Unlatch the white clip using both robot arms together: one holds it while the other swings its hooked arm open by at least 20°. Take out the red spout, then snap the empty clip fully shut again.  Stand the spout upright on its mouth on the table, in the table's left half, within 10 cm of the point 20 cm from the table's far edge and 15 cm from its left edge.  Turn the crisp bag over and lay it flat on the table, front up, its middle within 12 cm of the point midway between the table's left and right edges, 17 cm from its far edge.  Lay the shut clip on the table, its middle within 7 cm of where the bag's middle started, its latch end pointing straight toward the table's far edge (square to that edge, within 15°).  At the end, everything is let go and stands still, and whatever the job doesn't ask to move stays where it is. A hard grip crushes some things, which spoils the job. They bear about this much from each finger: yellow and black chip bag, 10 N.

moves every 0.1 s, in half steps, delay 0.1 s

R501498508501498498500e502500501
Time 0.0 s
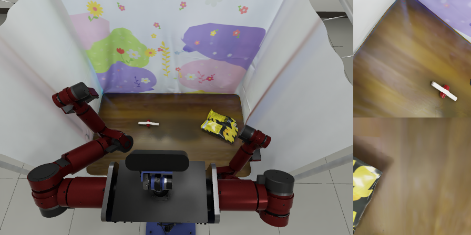C562 R600780345501598520502520402078e564759304 L389725392498585553582471550078e425720338

R502492534505490494500e507498508
R501486564508480486500e513498515
R497480589510470480500e519496522
R489478610511464476500e524494528
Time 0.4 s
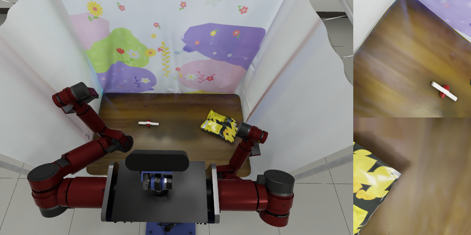C562 R600777358507596526519525405078e567758307 L389725392498585553582471550078e425720338

R481476624512460474500e528492532
R470480631511456473500e532488537
R460488628509456472500e535486537
R456500620506456472500e535484537
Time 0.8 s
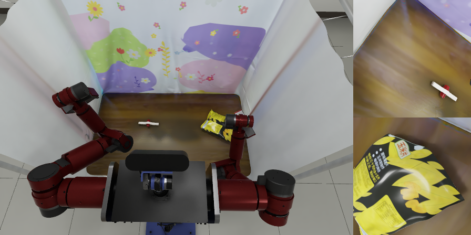C562 R593773387515591539554525420078e573756314 L389725392498585553582471550078e425720338

R454514609502458474500e535482537
R461528594500462477500e536480535
R472540579496468479500e536480532
R486546565495474481500e531480532
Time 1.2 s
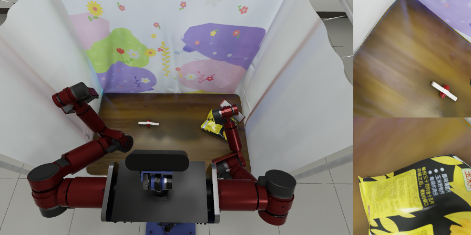C562 R583779408518588544579514440078e580753321 L389725392498585553582471550078e425720338

R498548552495480484500e528482526
R509548537493486487500e524482521
R515540527494490491500e519486517
R514530518495494494500e516490512
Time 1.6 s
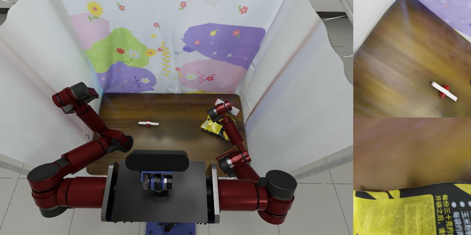C562 R583790417520588543586504450078e585749325 L389725392498585553582471550078e425720338

R511518509496496495500e510492507
R506504505e503498502
hold
hold
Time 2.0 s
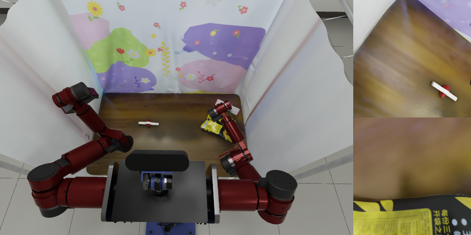C562 R585792419522588542587501451078e587748327 L389725392498585553582471550078e425720338

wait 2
L501498506e500502500
L505490524508500503500e497506500
L510482546514502508500e493514500
L523478563517504508500e487520500
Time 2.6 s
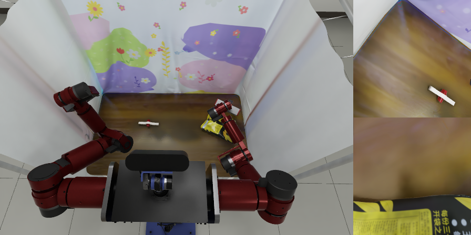C562 R585792419522588542587501451078e587748327 L391723398496582558583471548078e424721338

L540472579522506507500e484524501
L565472585525512507500e484530498
L594476587528516503500e481534495
L624488582524520498500e479536494
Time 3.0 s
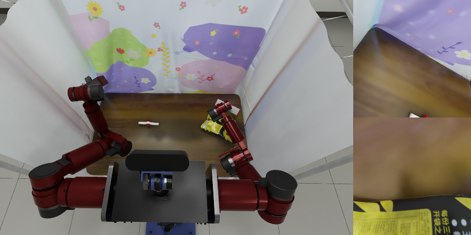C562 R585792419522588542587501451078e587748327 L405716416499568573587465534078e421727338

L654508568519526492500e478536493
L679530546514530485500e479540489
L698556518506534482500e478542486
L708582485495534476500e479542484
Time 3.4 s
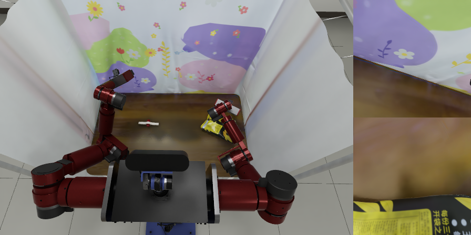C562 R585792419522588542587501451078e587748327 L445720427524557578587451509078e416735336

L708606453485534473500e479542481
L695624423476532472500e481540478
L678636397468528473500e483540477
L652640377463526476500e484536478
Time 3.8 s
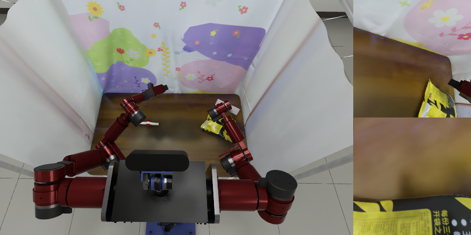C562 R585792419522588542587501451078e587748327 L490744412555559559574432499078e413743332

L625634369460522480500e485534476
L599622371461514482500e489528479
L578606378463512486500e490524480
L552586396467510490500e492518484
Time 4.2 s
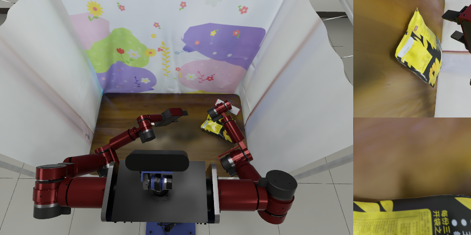C562 R585792419522588542587501451078e587748327 L514770384571563532563423512078e410749328

L533560424476504495500e494514488
L517538455486502499500e498508493
L506514482e500504497
hold
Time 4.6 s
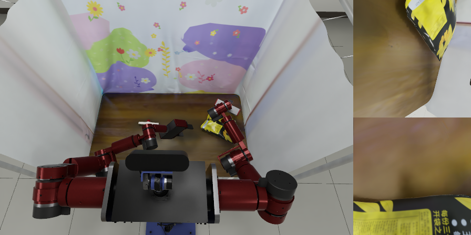C562 R585792419522588542587501451078e587748327 L518778373573565523562424519078e409752325

hold
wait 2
R502510504 L507510498501502496500
R505522506 L512520497502504494500
R512546514498502503500 L519538495502506494500e521520466
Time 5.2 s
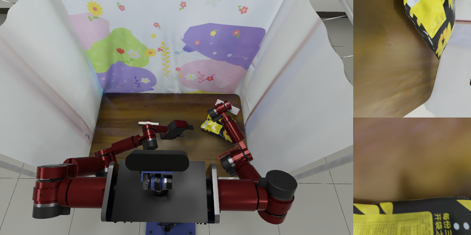C562 R585794420522588542587502452078e587747327 L520780373575562522560422518078e410753324

R516570522495502504500 L529548492503508490500e528522456
R513566515 L538556486500510487500
R508556509496502502500 L537562488501510488500
R500536487494506505500 L530556493501508488500e527502481
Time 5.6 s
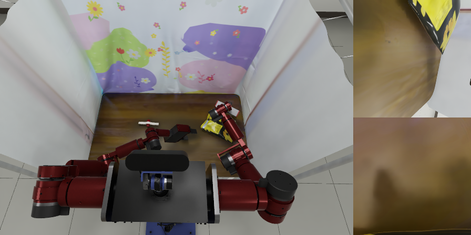C562 R587808423520590539587502451078e586746328 L527792371582555518553416512078e414755319

R494516468492508504500 L525550494503508490500e531498483
R496510459494516505500 L521534496500502490500
R501506456494524505500 L511526499
R505504451492528507500 L507516500500500497500
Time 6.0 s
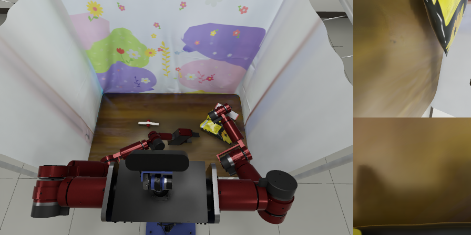C562 R587811415521593531580502440078e586748327 L531801370585549516548413510078e418754317

R503502450492530507500 L504510501
R501504453494528505500 L502506501
R497504455495526506500
R495502451495528506500 Le507502490
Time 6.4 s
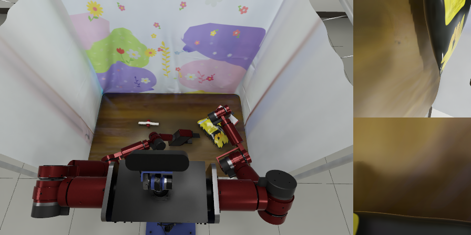C562 R588811404523595522565502424078e585751323 L532802370586549516548413510078e419754317

R493502450495530506500 Le509504489
R489504451495530506500
R485504453495528506500
R482502454496528509500
